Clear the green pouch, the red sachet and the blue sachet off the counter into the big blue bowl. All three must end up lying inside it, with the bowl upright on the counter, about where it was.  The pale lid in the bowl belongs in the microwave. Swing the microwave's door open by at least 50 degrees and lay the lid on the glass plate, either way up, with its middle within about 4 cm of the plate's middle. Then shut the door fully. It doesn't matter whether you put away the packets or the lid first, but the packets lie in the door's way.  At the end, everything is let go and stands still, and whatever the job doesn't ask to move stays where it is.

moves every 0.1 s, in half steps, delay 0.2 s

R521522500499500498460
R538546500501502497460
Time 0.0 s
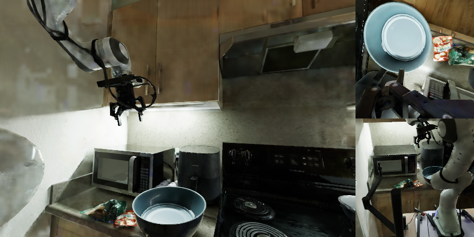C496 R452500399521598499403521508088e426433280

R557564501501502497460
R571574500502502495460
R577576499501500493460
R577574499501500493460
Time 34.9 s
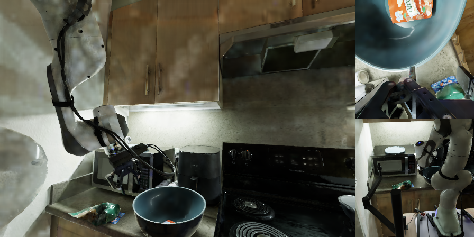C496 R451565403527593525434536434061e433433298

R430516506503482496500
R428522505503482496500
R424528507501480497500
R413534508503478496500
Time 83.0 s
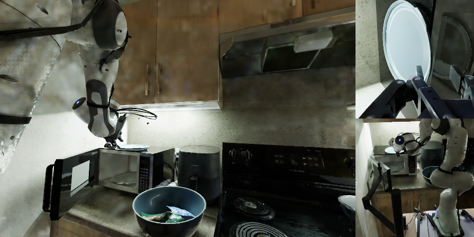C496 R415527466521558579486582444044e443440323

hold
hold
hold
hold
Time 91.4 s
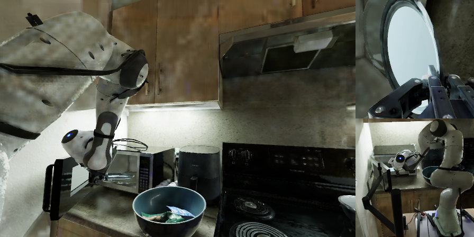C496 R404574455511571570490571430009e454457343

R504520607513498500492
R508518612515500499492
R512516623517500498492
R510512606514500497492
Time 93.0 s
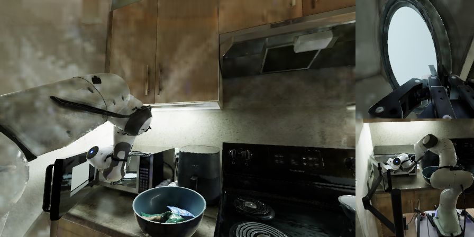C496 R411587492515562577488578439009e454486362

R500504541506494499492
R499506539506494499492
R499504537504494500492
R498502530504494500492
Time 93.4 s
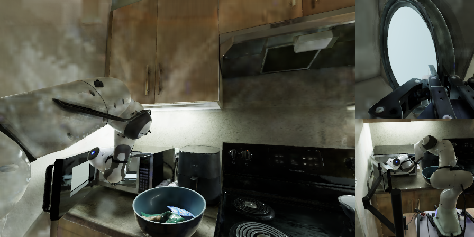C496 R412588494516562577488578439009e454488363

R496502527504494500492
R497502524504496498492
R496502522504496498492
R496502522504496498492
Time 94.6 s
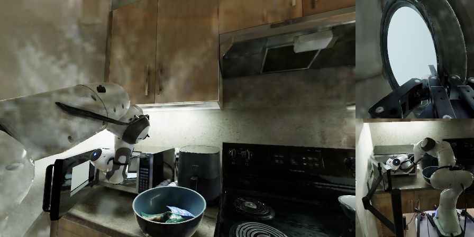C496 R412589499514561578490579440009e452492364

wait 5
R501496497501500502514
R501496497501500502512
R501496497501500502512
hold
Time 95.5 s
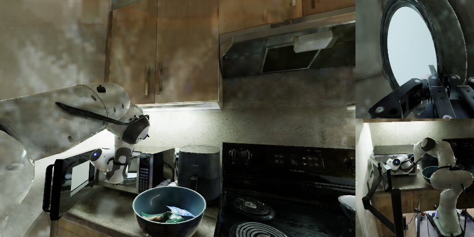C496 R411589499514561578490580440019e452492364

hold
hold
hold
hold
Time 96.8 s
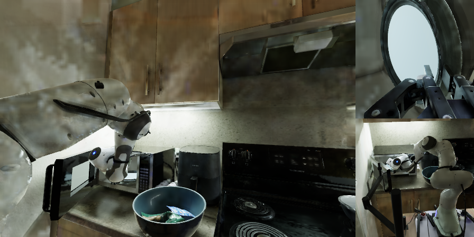C496 R409585494512561578488579440021e454486362

R501444427501504493500
R509462450501504493500
R514482472501506493500
R514496488500506496500
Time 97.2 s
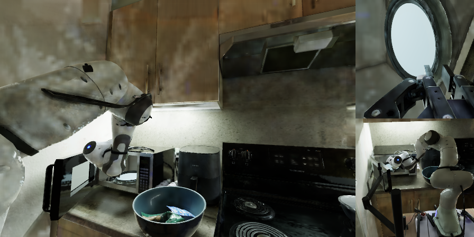C496 R407577484510561579489579440021e455476357

R512502496500506496500
R509502500500506496500
R505500502
hold
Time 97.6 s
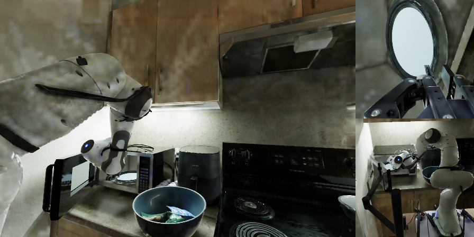C496 R409577482513561579490580440021e455473355

hold
hold
hold
hold
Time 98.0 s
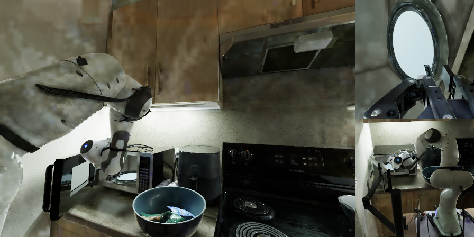C496 R409576483514560578489580441021e455473355

hold
hold
hold
hold
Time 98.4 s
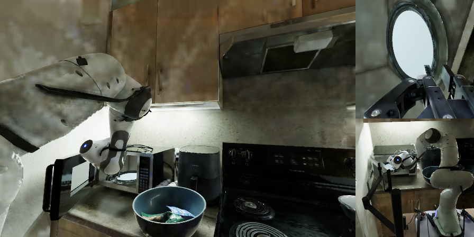C496 R409576482514561578489580440021e454472355

hold
R501476461491496500479
R499452419483494502479
R495428382477492503482
R495408357475490504491
R487398355471490505500
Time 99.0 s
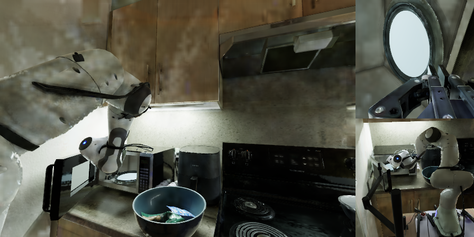C496 R407573476513566574489575435001e453466351

R476394359465490503500
R460398385464492501500
R461420416473494501500
R449422435471494502500
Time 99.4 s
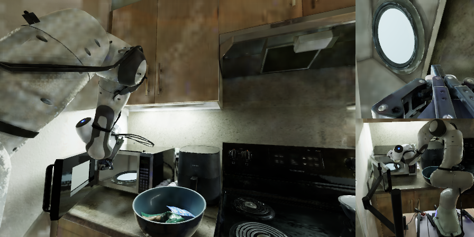C496 R403558459508578561488562422000e450451337

R464448454478496501500
R450434459470496503500
R438420461463496504500
R415404462455496506500
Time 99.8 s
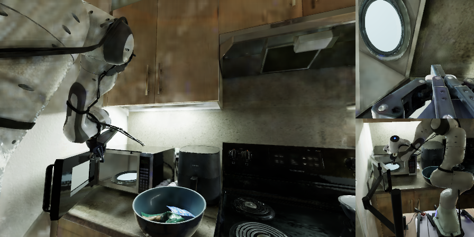C496 R393547449507588547488547413000e444443328

R399390468454496507500e490512524
R395412482464496508500e488522541
R394442494473496508500
R401470502480496509500
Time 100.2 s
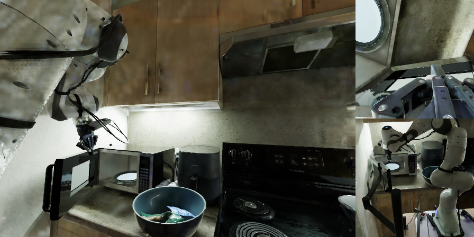C496 R381534442507596529488529405000e442443327

R431490510484498509500
R431500515485502510500
R427502517485504510500
R414502517485506510500
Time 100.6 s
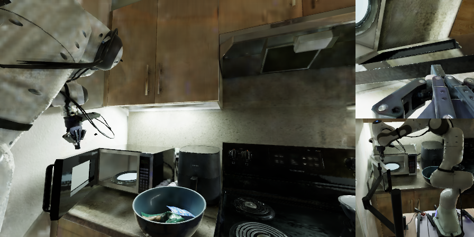C496 R368531439505598521491522403000e437445332

R428502519489506508500
R448530521492506507500
R470558525496506505500
R484574529497508504500
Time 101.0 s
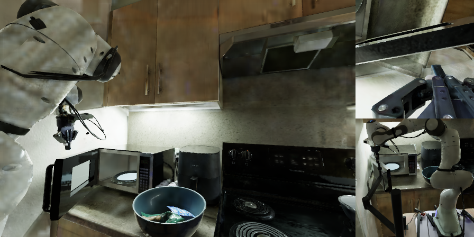C496 R355533436503599514491514401000e435450339

R518564533499508503500
R546548539503506505500
R573526542506506506500
R594512543507504505500
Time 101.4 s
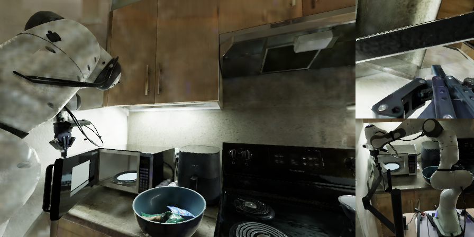C496 R357542437503599510489510401000e436453343

R588502536508500502500
R593496534508500502500e536482474
R594492535507498501500e532480471
R595490533507498501500
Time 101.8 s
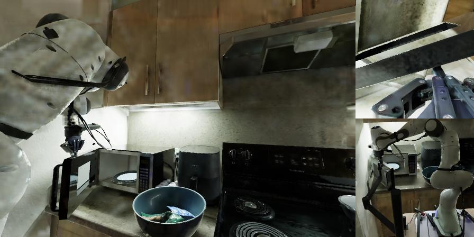C496 R368544441502599510487510401000e440453342

R596490539507500501500
R599490544507500501500
R595492549506500503500
R592492557506500503500
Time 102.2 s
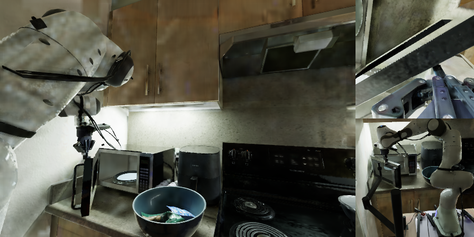C496 R381544444503599511488511401000e444452340

R589492563506500503500
R583490569506500503500
R577490579505498504500
R572492586505498504500
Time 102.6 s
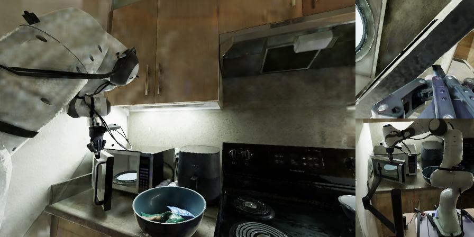C496 R395544450504599512488512402000e448452340

R560496581503500505500
R553502576
R545504574
R531504561
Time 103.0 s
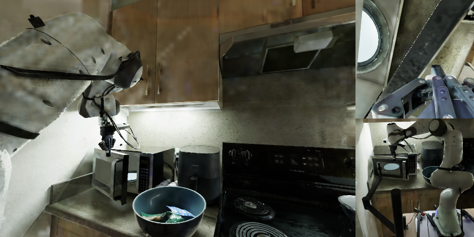C496 R404543459502599513487513402000e450455342

R528504560
R529502557
R531502556
R528502548
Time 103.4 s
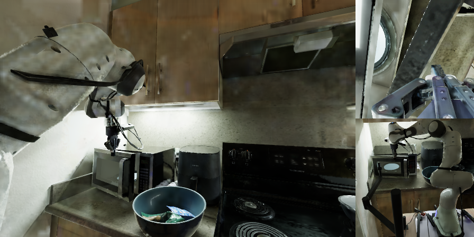C496 R407543464501599512487512402000e451458345

R528504547
R527506545
R528506544
R528506544
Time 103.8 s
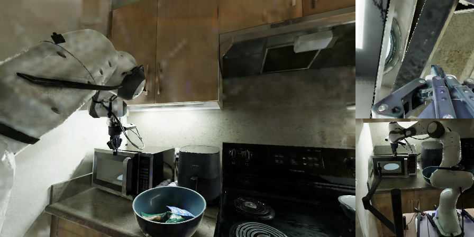C496 R408543466501599512487512402000e451460347

R528506544
R528504544
R525506539
R523506533
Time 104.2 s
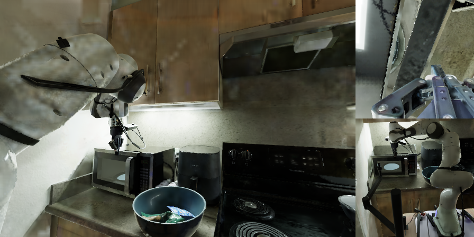C496 R410543469501599512488512402000e451462349

R522506529
R521506525
R521506525
R517506523
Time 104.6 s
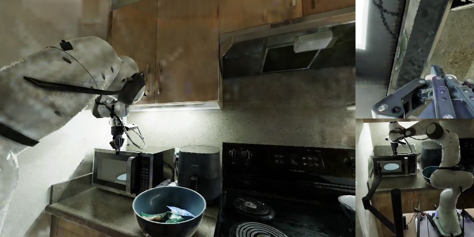C496 R411543471502599513488513402000e451463350

R511504517
R505502509
R503498510
R505496509
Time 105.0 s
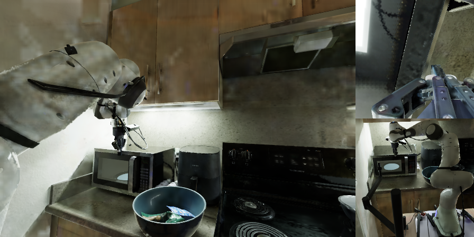C496 R412544472502599512487512402000e451465351

R505494509
R505494509
R505494509
R505494509
R505494509
R505494509
R505494509
R494482485503498501540
R484468458503498501540
R482466455505500502540
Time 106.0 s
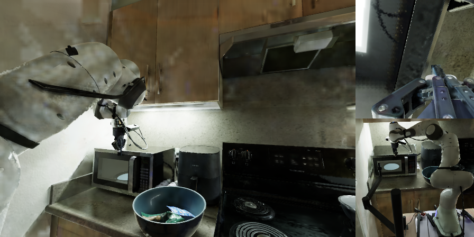C496 R412544472502599511487512401002e451465351

R483458439504500500540
R483460427504502498540
R481464419502504499540
R484480424500506500540
